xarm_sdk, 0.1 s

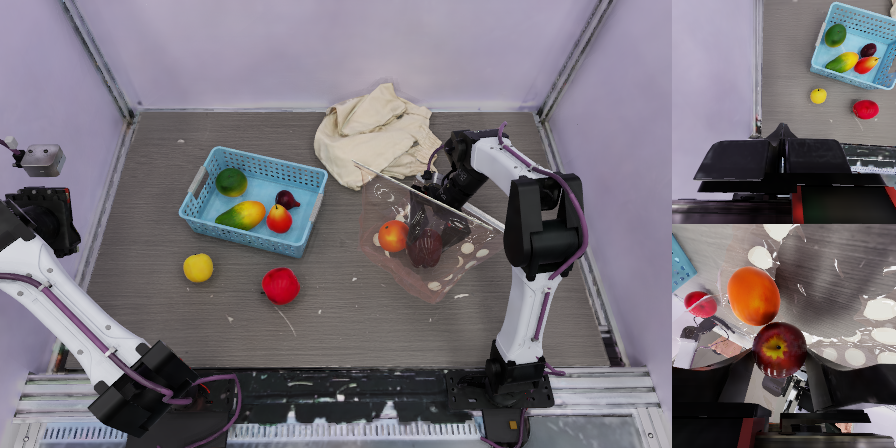R 292 -185 82, -22 46 -86, -3 -88 -47, 76. L 190 434 301, 68 6 -73, 3 -100 -6, 0. Camera -181 16 943, 52 -1 -86, -1 -100 0
right.set_servo_cartesian([292.3, -185.1, 82.0, -151.4, 11.9, 4.8])
right.set_gripper_position(719)
left.set_servo_cartesian([189.5, 434.0, 301.3, -175.5, -43.1, -1.1])
left.set_gripper_position(0)

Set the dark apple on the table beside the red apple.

right.set_servo_cartesian([310.2, -195.5, 158.4, -146.5, -1.4, 4.5])
right.set_gripper_position(560)
left.set_servo_cartesian([189.5, 433.8, 301.2, -175.6, -43.1, -1.1])
